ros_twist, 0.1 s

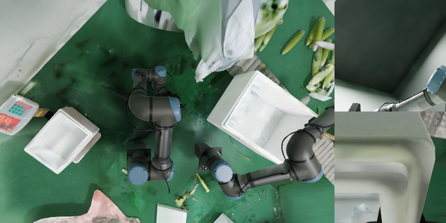R 238 -959 295, -43 27 -86, -53 -85 0, 31. L 338 -8 369, -62 -44 65, -75 7 -66, 88. Camera 448 199 1441, -9 -11 -99, 2 -99 11

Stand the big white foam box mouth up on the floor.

right_twist: {linear: {x: -0.001, y: 0.000, z: -0.019}, angular: {x: 0.00, y: 0.00, z: 0.00}}
right_gripper: {position: 0.007}
left_twist: {linear: {x: 0.000, y: 0.000, z: 0.000}, angular: {x: 0.00, y: 0.00, z: 0.00}}
left_gripper: {position: 0.088}
